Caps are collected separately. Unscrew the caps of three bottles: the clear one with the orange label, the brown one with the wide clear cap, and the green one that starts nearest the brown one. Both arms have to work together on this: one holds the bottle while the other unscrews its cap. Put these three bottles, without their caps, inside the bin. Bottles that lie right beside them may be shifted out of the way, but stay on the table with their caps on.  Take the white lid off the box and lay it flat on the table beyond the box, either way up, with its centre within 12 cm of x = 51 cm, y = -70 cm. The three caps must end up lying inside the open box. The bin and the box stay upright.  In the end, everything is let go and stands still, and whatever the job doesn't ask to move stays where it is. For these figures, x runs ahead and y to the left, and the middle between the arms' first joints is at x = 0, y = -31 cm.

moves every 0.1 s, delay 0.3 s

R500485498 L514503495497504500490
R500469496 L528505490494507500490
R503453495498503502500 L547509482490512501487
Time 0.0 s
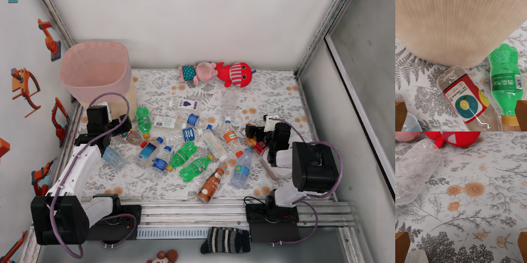C561 R571724386482544588598510515094 L416704371488570570594486530093

R505443498496505504500 L556510475487514502492
R510455498486511509495 L560509470486515503495
R514474494477516513495 L560506469486515504500
R519496487468523517492 L560504468488515505500
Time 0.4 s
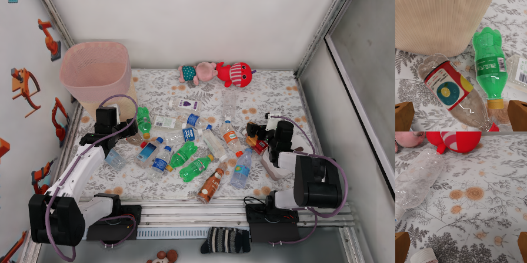C561 R571715385482543588598511515094 L427706368496574567597487519079

R523507482463528518495 L559504466489515506500
R526510475462533518493 L558503464492515507500
R527511471462536517495 L557502464494515507500
R528513462461538515492 L557501464497514507500
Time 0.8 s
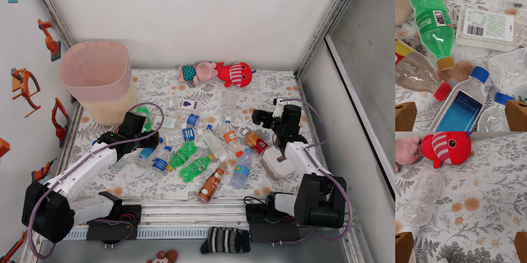C561 R574702386489558581597525496085 L454711356511584553599491494076

R528512456462540512495 L557500465499513506500
R528509449463542509492 L557499465501512505500
R527507444463542506495 L557498466503511504500
R527508440465540503493 L557498466506509502500
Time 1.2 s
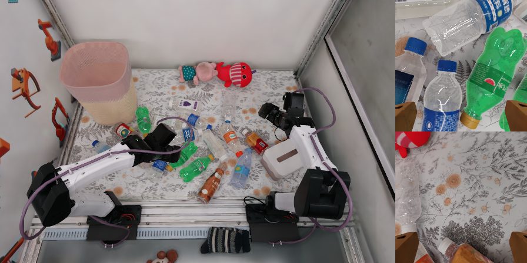C561 R580702381500581559585531457076 L476713343518588544595495470076

R527509439467538500500 L558499466508508501500
R524514442473531498500 L556500467509506499500
R522517448478525497500 L558499470510504496500
R519518460485516497500 L551498477511501494500
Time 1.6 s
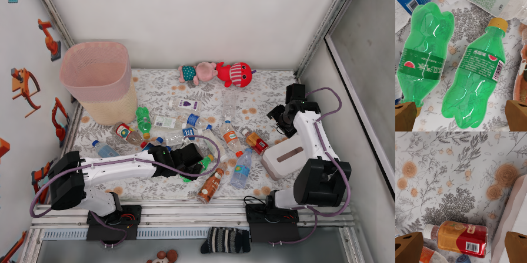C561 R586704369511595529561517422068 L496716328522589540588499453076

R516523465488510497500 L546498482510500493500
R511517473491506497500 L530495493508498494500
R508507483495504497500 L518492502507496495500
R508499491498503497500 L510489507506496496500
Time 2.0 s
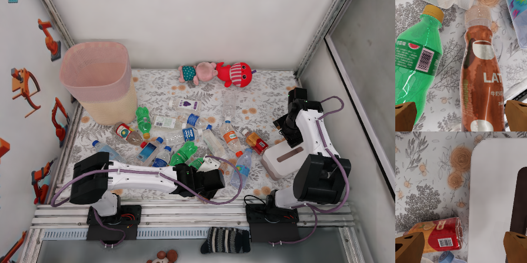C561 R591709360515598514546506412068 L511719317526587542584501446076

R508497492499503497500 L507489507505496497500
R507497492498503497500 L507491506504497497500
R506497492498502497500 L507491505504498498500
R505498492498502497500 L505494504504498499500
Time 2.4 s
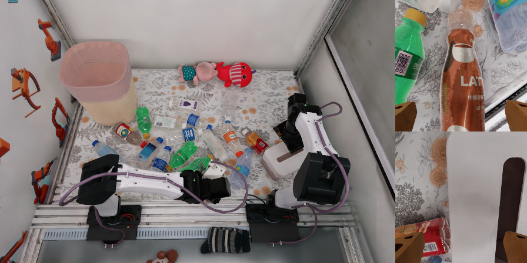C561 R591712357515598509544501410068 L515720315528585545584501446076

R504498492 L503497502
R502499493
R500500494
R499501495
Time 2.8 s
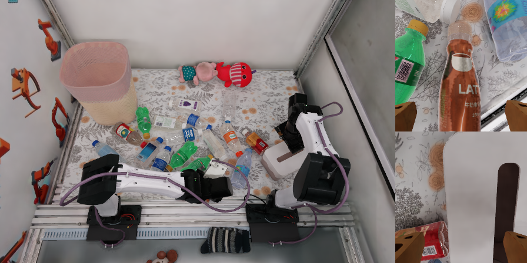C561 R593712357518598509543501410068 L517718316529583548585501448076

R499501497
hold
hold
hold
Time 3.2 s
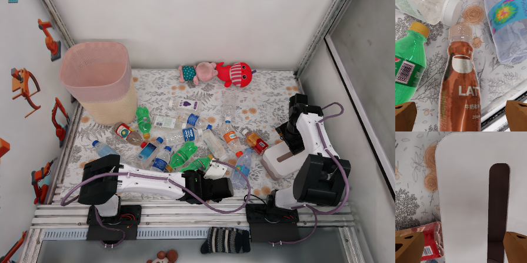C561 R593712355519598508542499409068 L517718317529582550586501448076

hold
R499504501501498501500 L498509499
R498508502 L497518498499501500500
R498513503501497501500 L496530497
R499514507503496500500 L494541496
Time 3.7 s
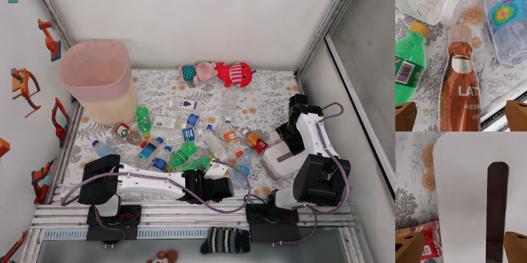C561 R593712355519598507542498409068 L517718317529582550586501448076

R499514510504496500500 L495545496499502501492
R499514512504496500500 L499541497499502499492
R500511513504496500500 L502531498499502497490
R500511512504496500500 L502525498499501497494
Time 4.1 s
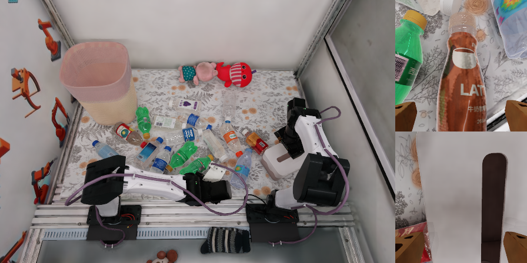C561 R593716352518598504542496410068 L515725316527583550586503448074

R499511510503496500500 L502516498499501497500
R499508509502497501500 L500511498
R499504510502497501500 L498508497
R499504509502497501500 L496508497
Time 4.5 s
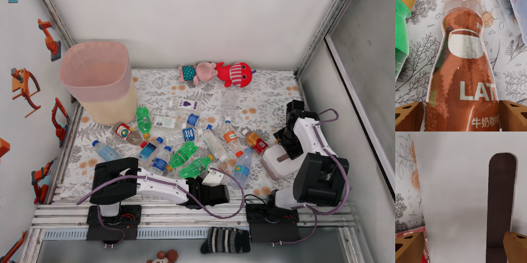C561 R593719353518598506543497410068 L516735316528582550586502449064

R499504509502497501500 L495508497
R499504509502497501500 L494509497
R499504507 L495507497
R498503505 L498504498
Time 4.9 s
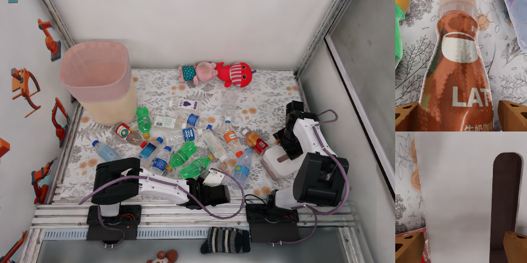C561 R593719353518598507543498410068 L517735316529581550586501449064

R498502503 L500502498
R498501501 L501501498
hold
hold
